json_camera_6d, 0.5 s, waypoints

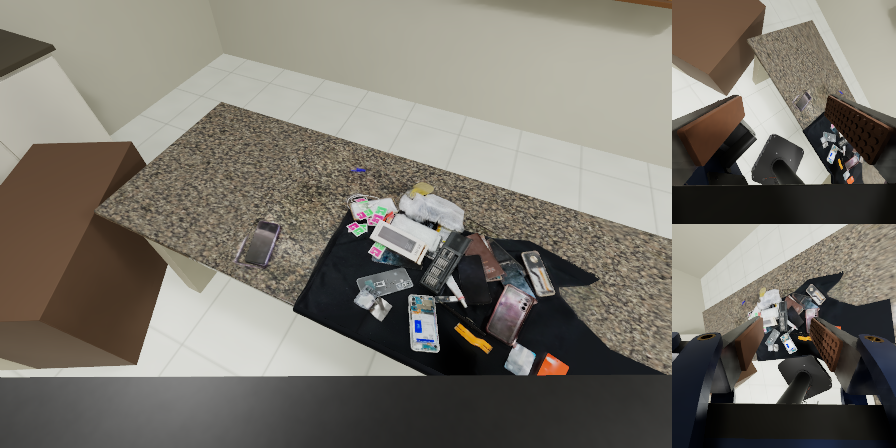R 510 -14 372, -9 7 99, 71 71 2, 48. L -528 -10 370, 1 0 100, 81 -58 -1, 75. Base. Camera 914, 0 -59 -81
{"right": {"position": [0.510, -0.014, 0.372], "rotation": [0.701, -0.704, 0.109, 0.707, 0.707, 0.016], "gripper": 0.048}, "left": {"position": [-0.528, -0.010, 0.370], "rotation": [-0.583, -0.812, 0.008, 0.812, -0.583, -0.009], "gripper": 0.075}, "base": [0.000, 0.000, 0.000]}

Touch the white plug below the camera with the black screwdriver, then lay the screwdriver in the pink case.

{"right": {"position": [0.502, -0.048, 0.407], "rotation": [0.926, -0.378, 0.005, 0.375, 0.917, -0.134], "gripper": 0.048}, "left": {"position": [-0.528, -0.010, 0.370], "rotation": [-0.582, -0.813, 0.008, 0.813, -0.583, -0.009], "gripper": 0.075}, "base": [0.000, 0.000, 0.000]}
